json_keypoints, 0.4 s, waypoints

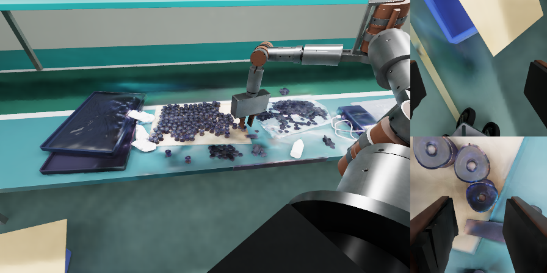R 564 -571 48, 0 0 -100, -24 -97 -1, 31. L 563 459 -34, 24 2 -97, 64 -76 15, 72. Base. Head -35 43. Camera 138 -45 582, 59 -43 -68, -58 -81 0
{"right": {"points": [563.6, -571.8, 168.2, 570.3, -546.6, 48.3, 558.0, -595.9, 48.0]}, "left": {"points": [534.6, 457.3, 82.0, 592.6, 424.4, -27.8, 533.9, 493.8, -41.1]}, "base": [0.0, 0.0, 0.000], "head": [-0.619, 0.750]}

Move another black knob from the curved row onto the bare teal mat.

{"right": {"points": [563.4, -571.1, 148.4, 570.0, -546.1, 28.5, 557.8, -595.0, 28.2]}, "left": {"points": [534.6, 457.2, 81.8, 592.6, 424.4, -28.0, 533.9, 493.8, -41.3]}, "head": [-0.616, 0.750]}
